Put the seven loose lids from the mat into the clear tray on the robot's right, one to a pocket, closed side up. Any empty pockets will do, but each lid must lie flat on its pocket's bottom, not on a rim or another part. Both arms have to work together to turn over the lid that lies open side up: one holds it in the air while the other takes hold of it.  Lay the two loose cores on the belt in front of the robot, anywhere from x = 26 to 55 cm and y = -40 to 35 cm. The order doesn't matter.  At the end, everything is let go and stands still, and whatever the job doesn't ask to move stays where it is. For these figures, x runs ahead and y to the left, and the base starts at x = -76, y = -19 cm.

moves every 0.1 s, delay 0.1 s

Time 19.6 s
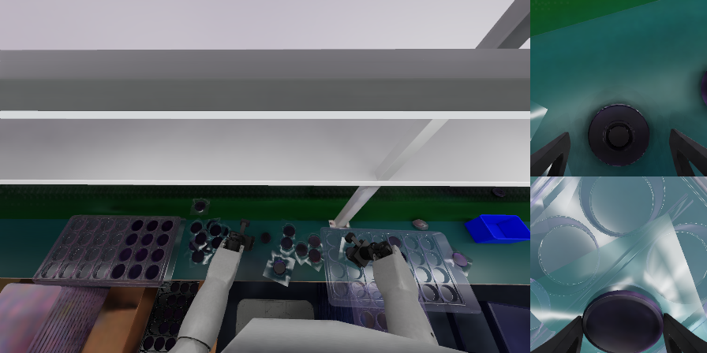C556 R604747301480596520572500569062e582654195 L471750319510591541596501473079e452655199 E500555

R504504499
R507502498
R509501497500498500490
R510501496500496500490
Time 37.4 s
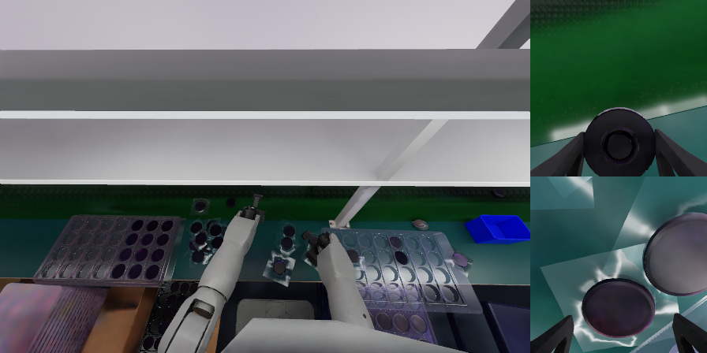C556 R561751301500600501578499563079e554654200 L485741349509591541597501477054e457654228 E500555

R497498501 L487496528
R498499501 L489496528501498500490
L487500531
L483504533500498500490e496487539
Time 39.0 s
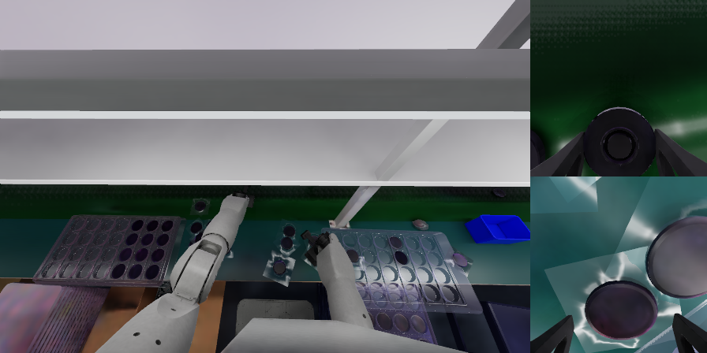C556 R560751301499600501578500563079e554654200 L471753374506590542598501482054e460640263 E500555

L504504502
L504501503
L504499502
L504499502
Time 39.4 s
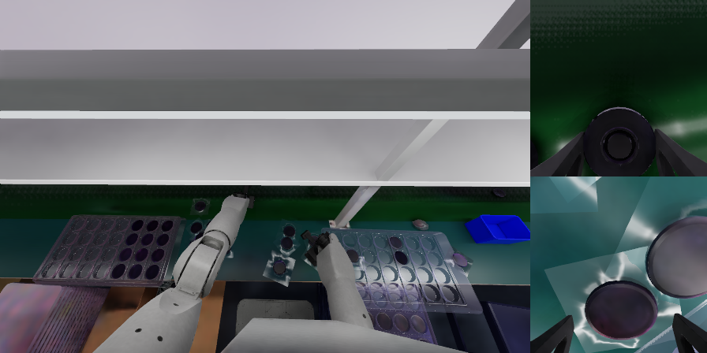C556 R560751301499600501578500563079e554654200 L471754374506590542598501482054e461639265 E500555

L503500500
L503499500
L503499500
L502500500
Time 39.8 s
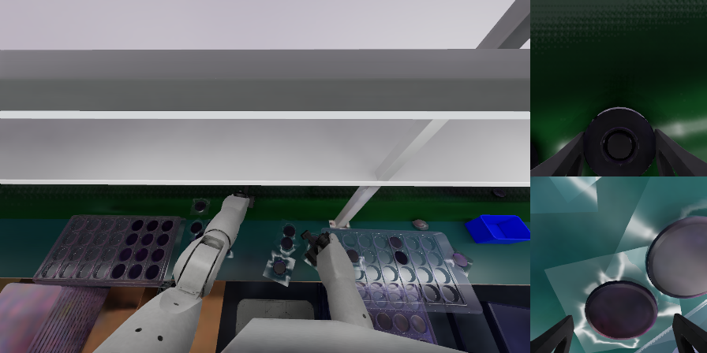C556 R560751301499600501578500563079e554654200 L472753375507590543598501482054e461639266 E500555

hold
hold
hold
hold
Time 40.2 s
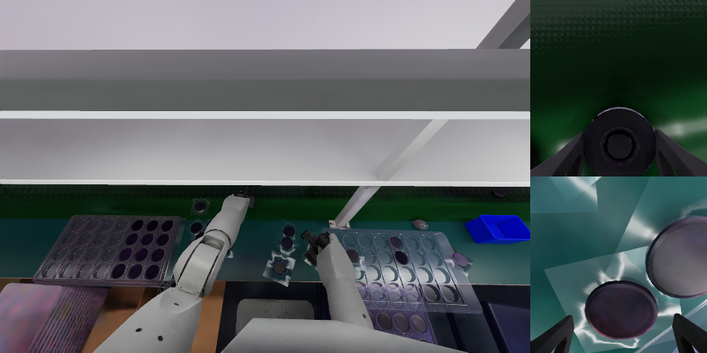C556 R560751301499600501578500563079e554654200 L472754375507590543598501482054e461639266 E500555

R500503499 L500500500500500500519
R500507499 L500500500500500500519
R500508499 L500491500500500500515
R499509498 L500482500
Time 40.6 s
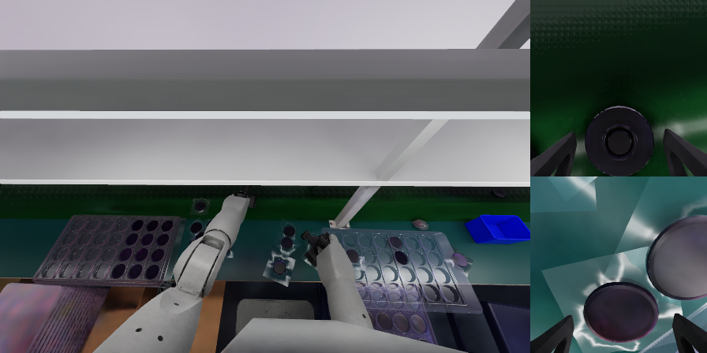C556 R560753300499600501578500563079e554654201 L473752375507590542598501481071e460640264 E500555

R499505501500500500471 L501471497499503500500
R499501502500500500471 L500470488497505502500
R500499502500500500484 L495473486497505503500
R500494501500500500489 L503486478497506503500
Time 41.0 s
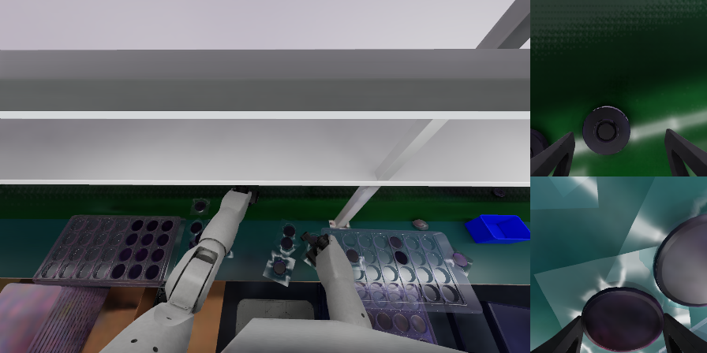C556 R560754300499600501578500563063e553654201 L475739374508591540597502476072e455645255 E500555

R500489501500500500489 L512495470496508502500
R502487500500500499489 L516501463495509502500
R502490501 L511503472497506502500
R506485499502499501490 L508503474497505503505
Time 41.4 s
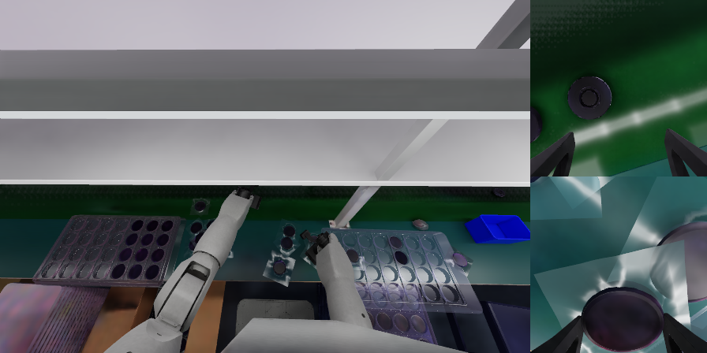C556 R559749301498600502578500563063e554654199 L481738362510593534594503465072e450648246 E500555

R512477499504498503490 L511502471496506503505
R516472499505498503490 L512502468496508503500
R514481499503499502490 L509501477498506501500
R522491501504498503490 L507501477498505502500
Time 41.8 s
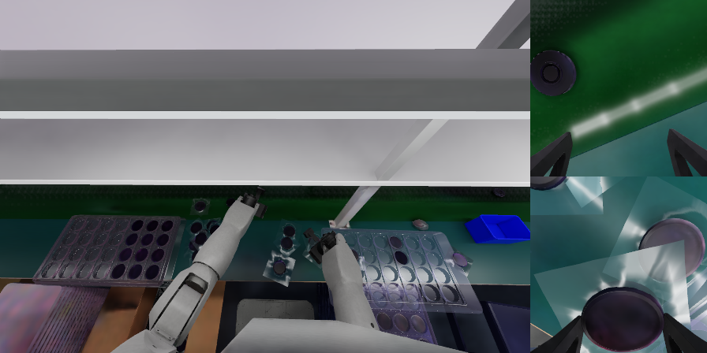C556 R562740301494600507577500564063e557654195 L487737352510595530590504456076e447650240 E500555

R531496503506497505490 L509503470496506503500
R541498502506498504490 L513504465496508503500e451488509
R533500499503499502490 L505502475497506502500e458488512
R527503501504498502490 L494497483498506505500e461485516
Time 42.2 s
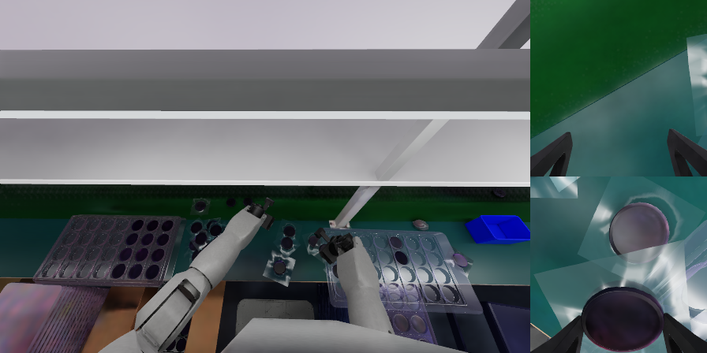C556 R575740302487598513575501566063e563654193 L496742335512597521585501447076e437648239 E500555

R525506502506497504490 L497493486499506505500
R531508501506497505490e527500497 L508494480498508503500
R526508498503498503490e525499498 L506496487499505502500
R522509495 L509498482498506502505e485488516
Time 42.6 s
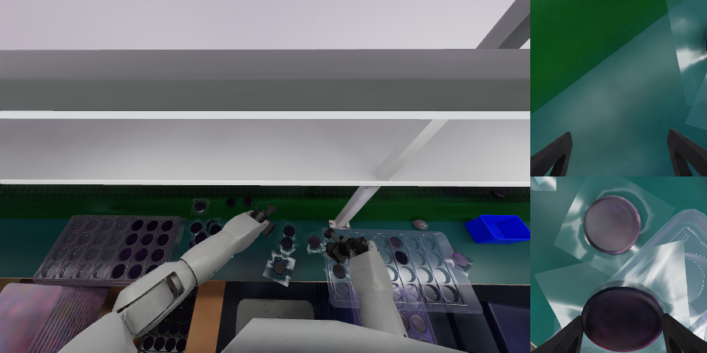C556 R583741303479595521572501569063e568654193 L498740328509598518579504439076e426643245 E500555

R511511495 L511499476497507503505e484486519
R500512495 L513499470496508503500
R499510496 L504494492500504502500
R500504498 L507494491499505502500e493489517
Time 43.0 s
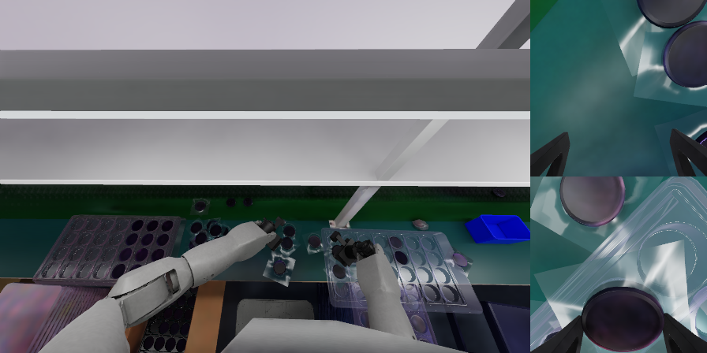C556 R587745301480596521572500569063e572654192 L504741315507599512573503432080e423640250 E500555

L511499477497507503500e494487521
L515499472496508503500
L510494490499505501500
L512496485499505501500
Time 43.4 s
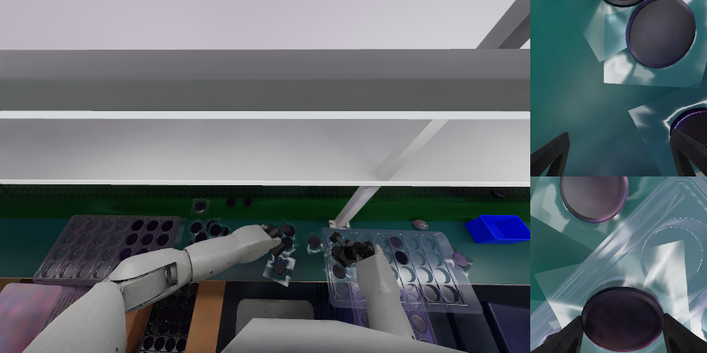C556 R587745301480596520572500569063e572654192 L507741306504600507567503425080e422636256 E500555

L514500475497507502500e503491518
L518501469496508503500e507490522
Re505500499 L516496486499506501500
Re506500499 L514499494501503500500
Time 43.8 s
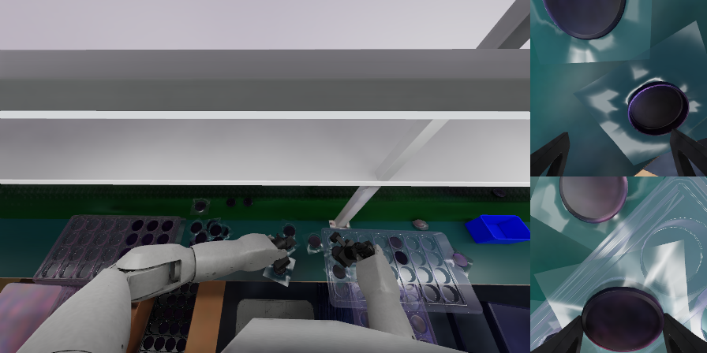C556 R586745302480596521573500569063e572654192 L513743293501600501558500419080e423635260 E500555

L509507490500502500500
R504501499 L506511484e507502502
R504501499 L504512482499502501500e506501502
L504508486
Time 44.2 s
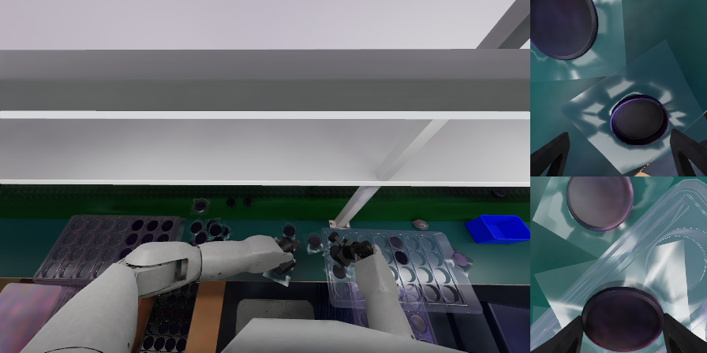C556 R585745302479596521572500570063e572654192 L516745290501600502556501417080e426635262 E500555

L504503497
L504504498
L501506499
L500508499
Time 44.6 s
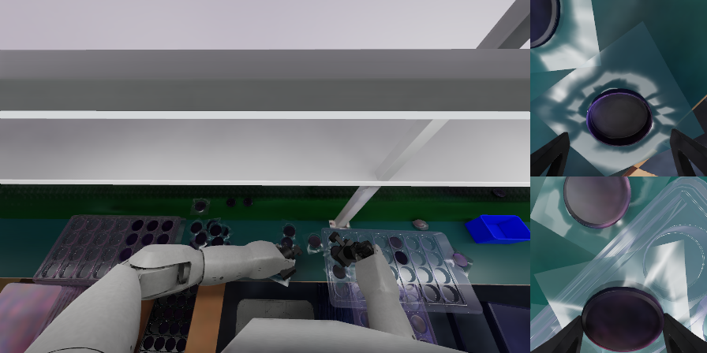C556 R586745302480596521572500569063e573654192 L516748286501600501556501417080e427636261 E500555

L499508498
L500507497
L500506497
L500504498
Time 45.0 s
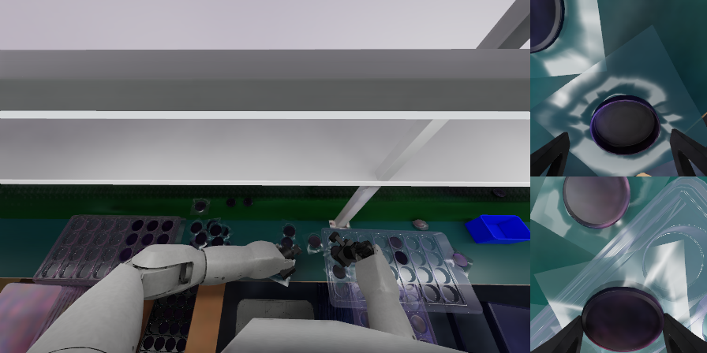C556 R586745302480596521572500569063e573654192 L516750287500600502556502417080e428636261 E500555

L500502499
hold
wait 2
R501503498
R503507495
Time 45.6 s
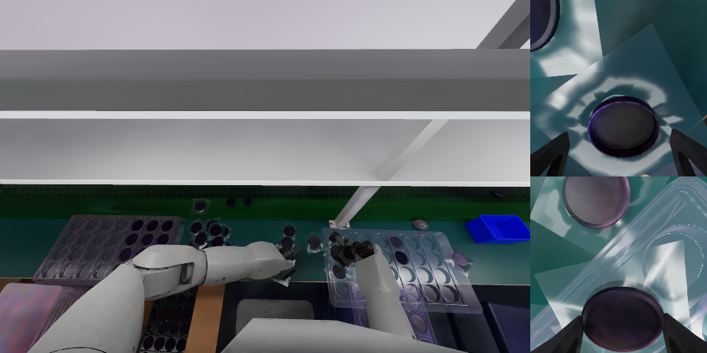C556 R586745302480596521572500569063e573654192 L516750286500600502556502417080e429637261 E500555

R503509495
R502509496
R504505498
R506501499
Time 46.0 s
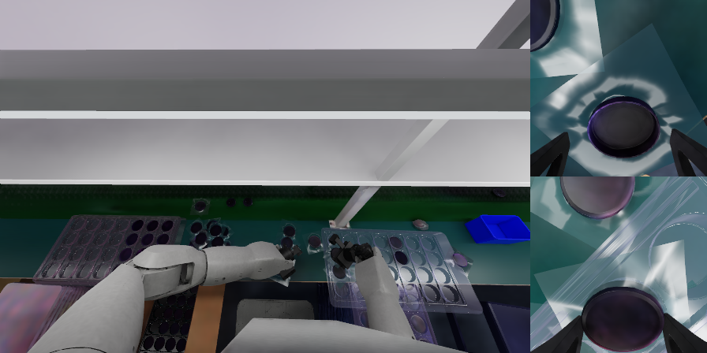C556 R586749300480596521572500569063e573654192 L516750286500600502556501417080e429637261 E500555

R507500498500498500490
R507500498501496499490
R505501498501492499490
R504501498501489498490
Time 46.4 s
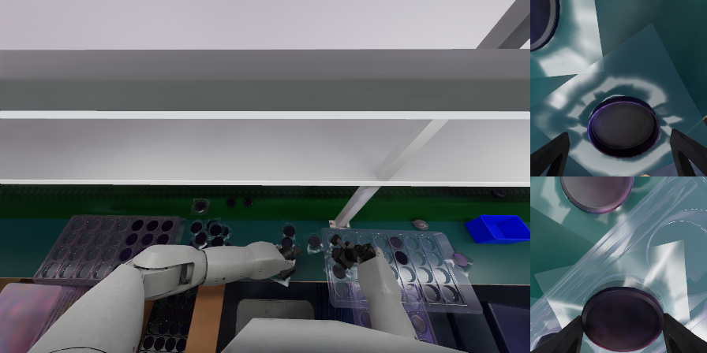C556 R588748300478595521570500572063e575654192 L516750286500600502556501417080e429637261 E500555

R506501498500488496490
R506501498499488495490
R506502499497489492490
R505502499494490490490
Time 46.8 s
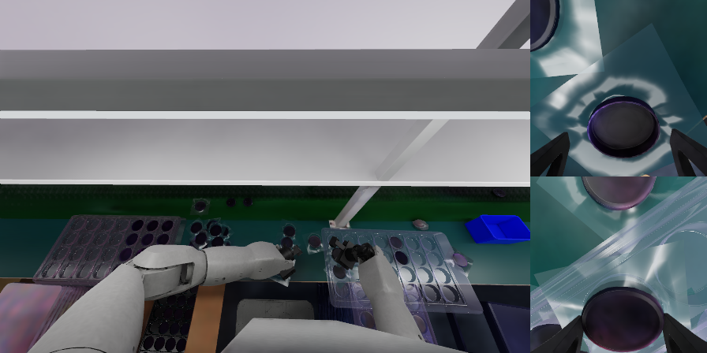C556 R588748300479596518557497582063e580653192 L516750286500600502556501417080e429637261 E500555

R505502499493491489490
R505502500493492490490
R505502501493494490490
R504503501492495489490
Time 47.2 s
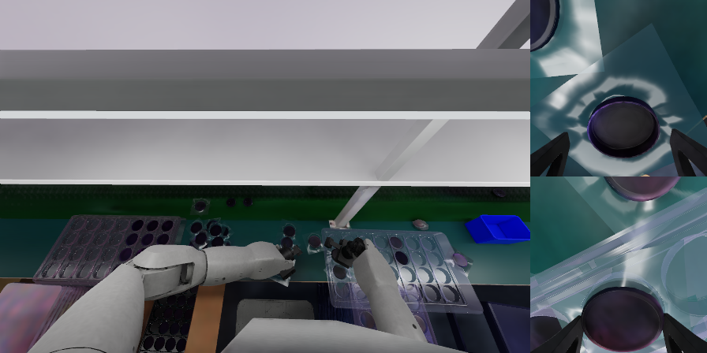C556 R588749300492599506545498589063e584653196 L516750286500600502556501417080e429637261 E500555

R503503501495497493490
R503503502498499498490
R501502500e504499502
R499502500e503500501
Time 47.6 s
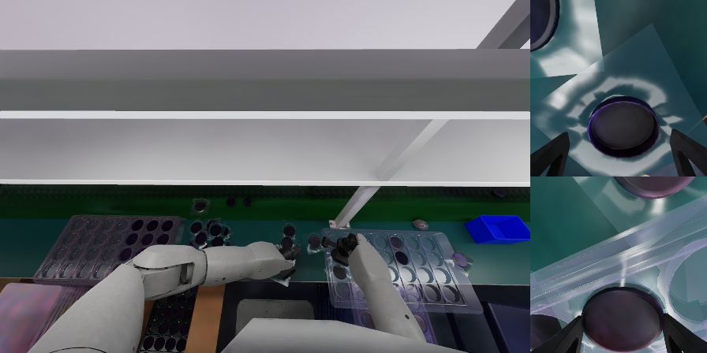C556 R587750300497600501543500590063e585654199 L516750286500600502556501417080e429637261 E500555

R501502501
hold
R500502500
R500502499
R500502499
R500502499
R500502500
R500502500
R500502500500499499514 L500504498
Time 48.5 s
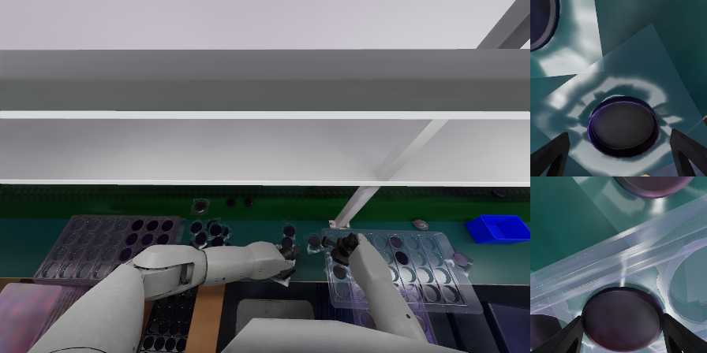C556 R587750300497600501543500590063e586653199 L516750286500600502556501417080e429637260 E500555

R500502499500499499514 L499508497
R500502499500500499511 L499511496
R498502497 L500511495
R499502497 L500507496499500500470
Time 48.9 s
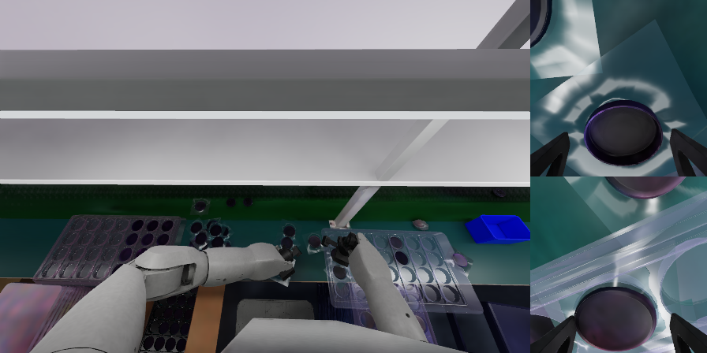C556 R588749301498600502543499590074e586653200 L516753286501600502556502417080e430637260 E500555

R500502497 L501502498500500500470
R500502498 L500500500500500500483
R500501498 L500500500500500500489
R500501498 L500500500500500500489
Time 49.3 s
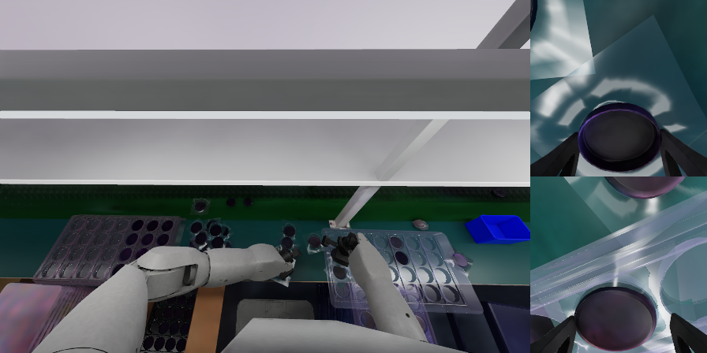C556 R588749301499600502543499590074e586653200 L516755285501600502556501417063e430638260 E500555

R500502498 L500500500500500500489
R499501498 L500491500
R500501498 L500483500
R500492498 L501478499497498496490
R500483498 L498479501496496492490
R496475499501499507500 L494482503494493488490
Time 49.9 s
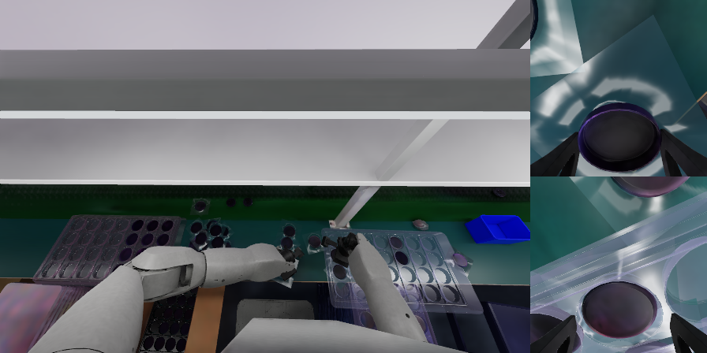C556 R587749298498600499543502590075e587653199 L519747282507600498557494418063e426636260 E500555

R496468506503499512500 L494484504492492486490
R491469507503499517506 L495483508492491485490
R486473507504499519506 L497482510493491485490e476491495
R480476505504498520506 L498482508492491485490
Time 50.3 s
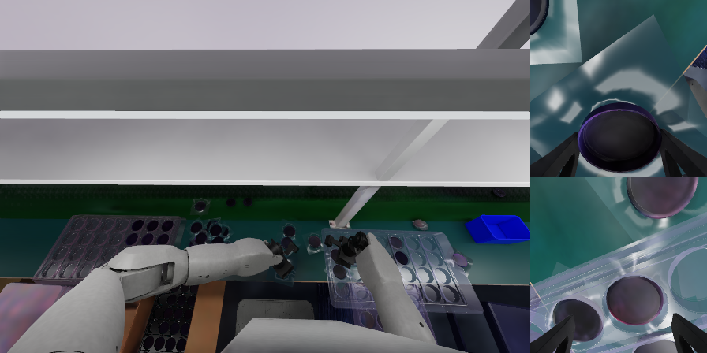C556 R583738299476597502541508591080e588653195 L519740284529595488563471427063e416632259 E500555

R477479503503498520500 L498484506492491485490
R475480504502499520500 L499485505492492485490
R474480505503499520500 L499486504492492485490
R474480506503499520506e496501503 L500486506491491485490
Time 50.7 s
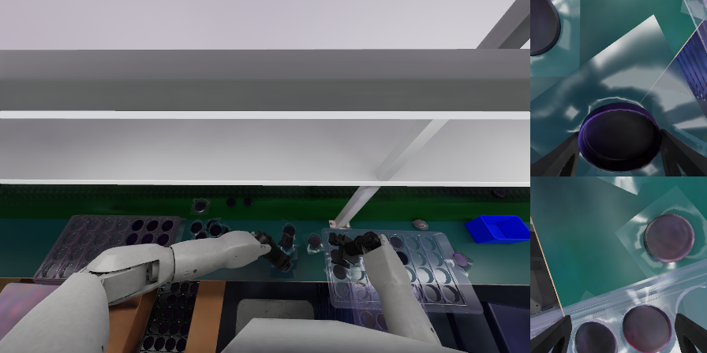C556 R574731299450587504535516592082e587653194 L520733287552584482561449439063e410630257 E500555

R475480506503499520506e497501504 L500486509491491485490
R477480505503499520506 L499487509492491486490
R478480506503499520500 L499487508492491486490
R475479508503499520500 L500487507492492485490
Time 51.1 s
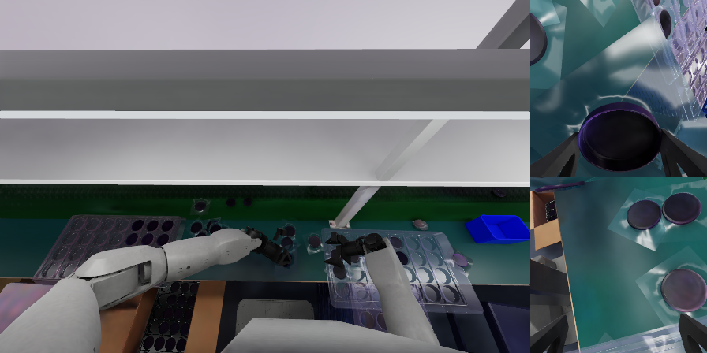C556 R566726298430571504528522593089e585653195 L522727290569570480555432452063e407629255 E500555

R474479509503499520500e498501509 L500488508492492485490
R474479508503499520500e502501509 L501488509491491485490
R478480505503498519500 L502487509491491485490
R481481506503499519500 L502487508492491485490
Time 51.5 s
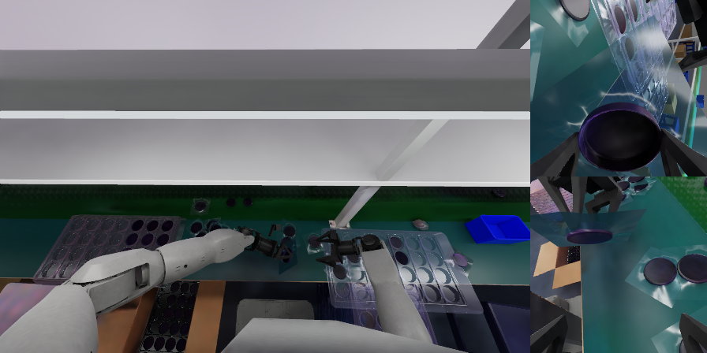C556 R554719299412547504519527594089e583654197 L523720293585549481542415468063e406630253 E500555

R479480508503500520500 L502487507492491485490
R472480508503499521500e503500513 L503488507491492485490
R470481507503499521500e507500513 L503488507491492485490e509512487
R478486506503498518500 L505486508491492484490e511513486
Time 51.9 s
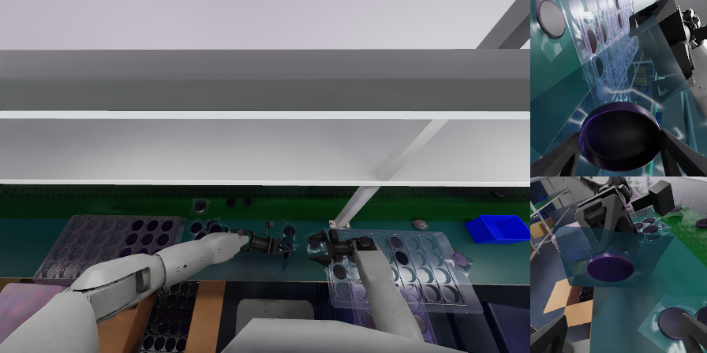C556 R540712299401515502507529595089e580654202 L523714298596525489523404484063e408633249 E500555

R485487509503500518500 L506486505491491484490
R478489510503501512500e501500512 L505493501493494488490
R473491508502500505500e509499505 L503496500495496492490
R483494504 L502496503496497495490
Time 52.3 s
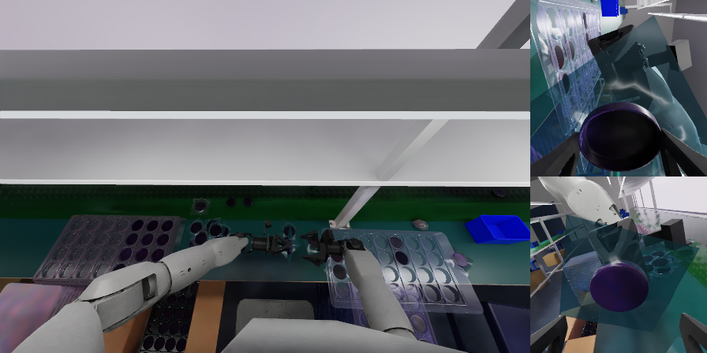C556 R531710299400498501501529596089e580655206 L524710299600507496506400496063e411636245 E500555

R497494508 L501494504497497495490
R497495507e513498502 L501495503498498496490
R495495505e516498502 L501497503499499497490
R498496503 L501497503
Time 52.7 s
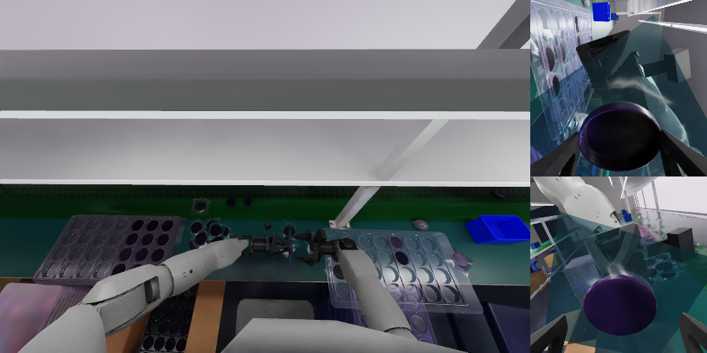C556 R527711299400499501501529596089e582654206 L525708300600501498501400499063e412638244 E500555

R500494508 L500499501
R496493508
R493493507e510498504
R494494507e513498505
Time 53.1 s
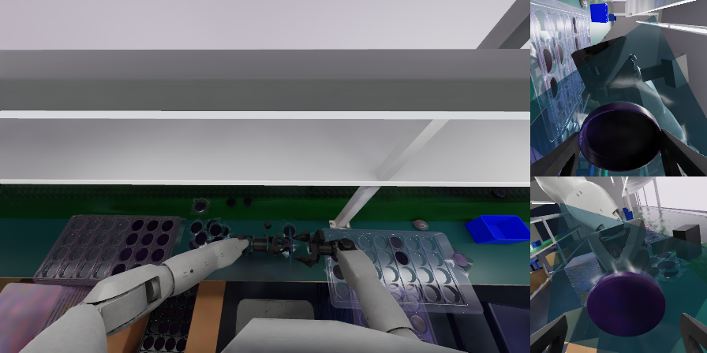C556 R526710300400499503502529596089e585654206 L525708300600501499501400499063e412638244 E500555

R500494505
R506494509
R504494508
R501493507
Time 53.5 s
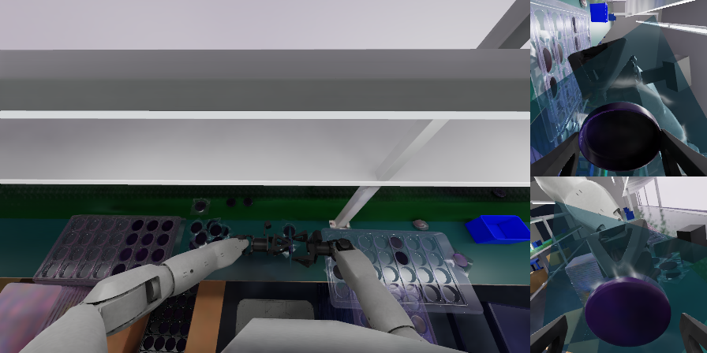C556 R526711299400500501501529596089e587654206 L525708300600501498501400499063e412638244 E500555

R501493507
R501494507
R501495506
R501497503
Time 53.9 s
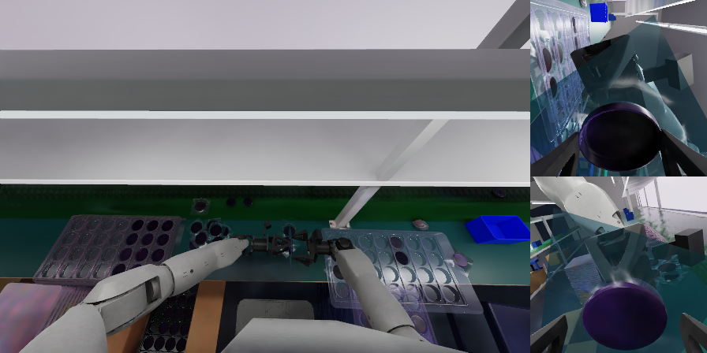C556 R526710300400499502501528596089e587654207 L525708300600501498501400499063e412638244 E500555

hold
hold
hold
R500500500500501501461
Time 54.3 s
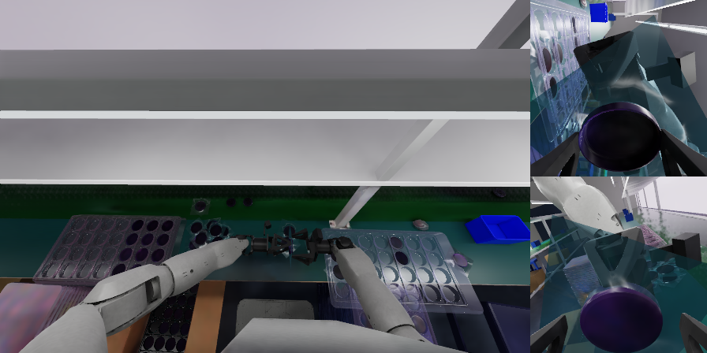C556 R526709301400499502502528596089e587654207 L525708300600501498501400499063e412638244 E500555

R500500500500500501461
R500500500500500500475
R499500500500500500489
R499501500500500500489
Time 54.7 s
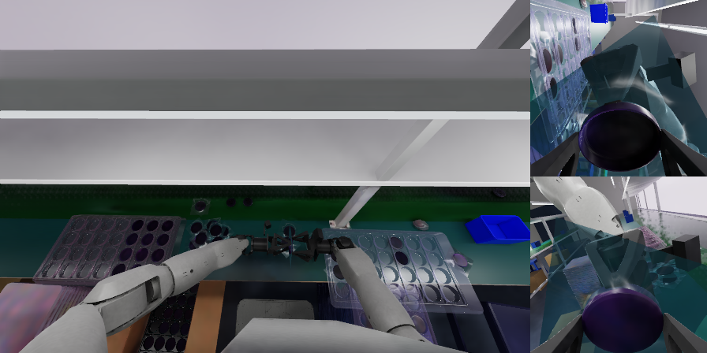C556 R526709301400498502501527596063e587653207 L525708300600501499501400499063e412638244 E500555

R499501500500500500489
L500500500500500500523
L500500500500500500523
L500500500500500500516
hold
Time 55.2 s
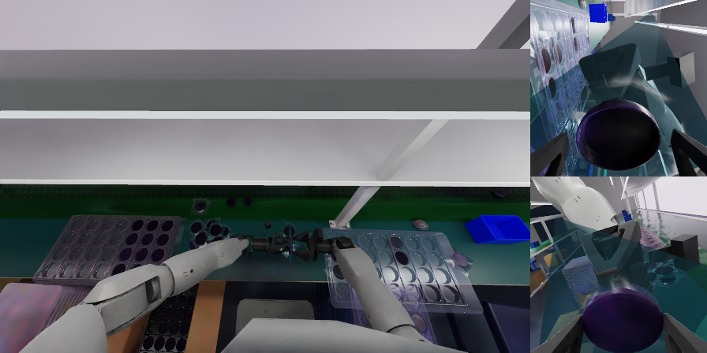C556 R526709301400499502502527596063e587653207 L525708300600500499500400499083e412638244 E500555

hold
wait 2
R509500500 L491501500
R517500499 L482501500
R529503499498503494490 L472500499501500501500
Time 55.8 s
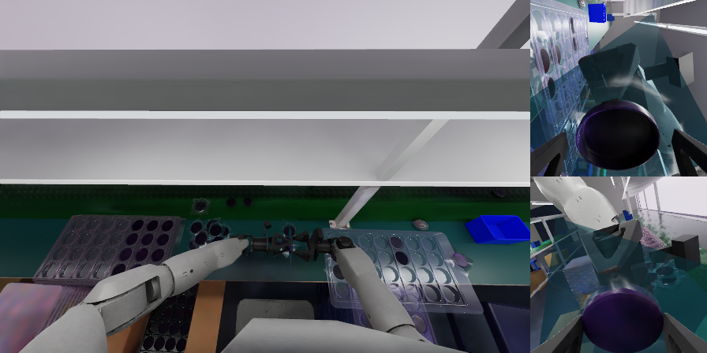C556 R527708301400498501501527596063e590653206 L523707300600499498499400499083e411637243 E500555

R539507499497506487490e537491482 L463502499
R542511493496507482490e541488475 L467503499507500507500
R542515487495506481490 L478503499513501512500
R536516485495505482490 L484499497515502513500
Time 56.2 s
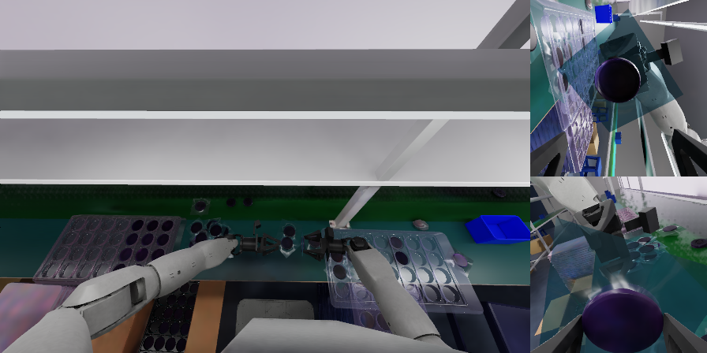C556 R544712301403520511517529594063e600650200 L511709299600509498509401490083e403633242 E500555

R533516486495506482490 L484498498515502512500e478487491
R533516487495506482490 L483498499516502512500e479487491
R533516486495506482490 L483499499516501512500
R536517487495506481490 L483501495515501513500
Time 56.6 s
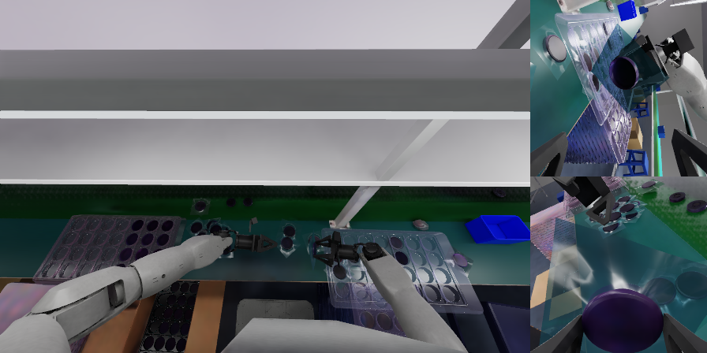C556 R553717298410541517531529590063e608646192 L507708301597524500523408469083e396628240 E500555

R536516488496506482490 L481502495514502513500
R534515488496506482490 L482500496515502512500
R534516487495507482490 L483500497515502512500
R534515487495507482490 L484499496515502512500
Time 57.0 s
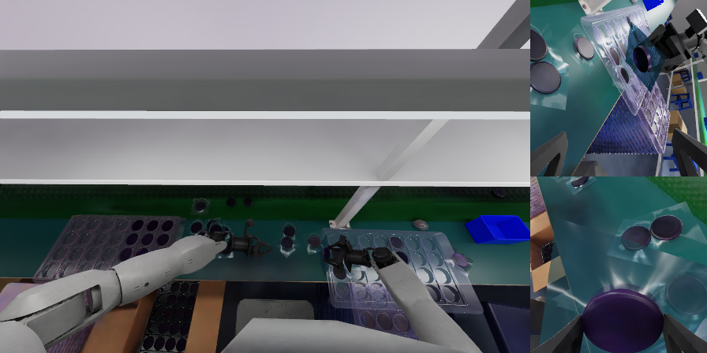C556 R569724294429566522549524584063e615641185 L500709298590543505539424448083e387621238 E500555

R534515487495506482490 L483500497515501512500
R533515488495506482490 L483500496515501512500
R534515489496507482490 L483500496515502513500
R534514489496507482490 L484499496515502513500
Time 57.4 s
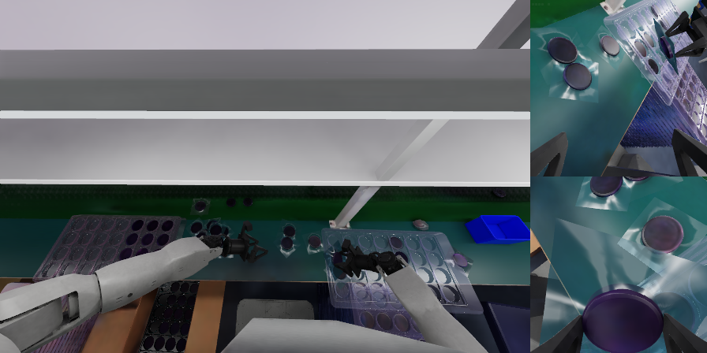C556 R581729291447582523560517578063e618639181 L494710298582555514549443434083e382617235 E500555

R533515487495506482490 L484499496515502512500e489490488
R533515488495506482490 L485499496515502512500e490492487
R534514490496507482490 L484500495514501512500
R519508493498504490490 L491501493507501506500
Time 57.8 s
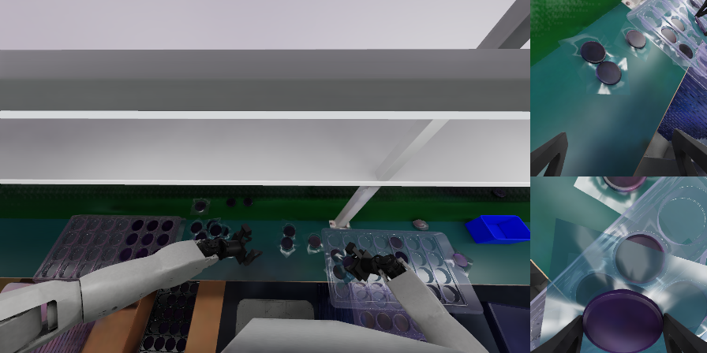C556 R597736287476595522572502569063e620637178 L487710298570566528556473422083e377612232 E500555

R513510492499501497490 L493500495505501504500
R515513491 L493500498507501505500
R517513491 L493500498507501506500
R517512491 L495501496505500504500
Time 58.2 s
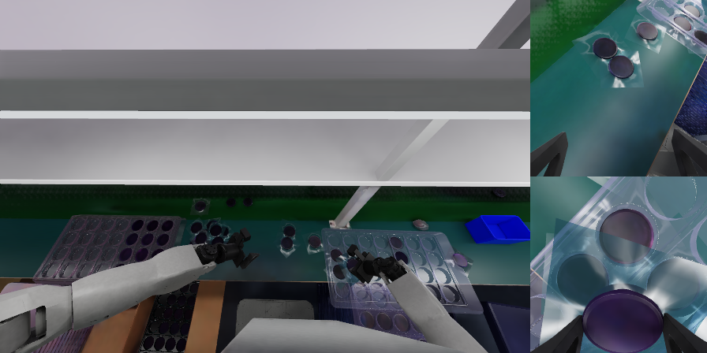C556 R601739285479595522572500569063e620637178 L485709298566567533556484419083e375610230 E500555

R514509493 L495501496504500504500
R509505496 L497501497502501502500
R506506496 L497500498503501502500
R504507496 L495500499504500504500
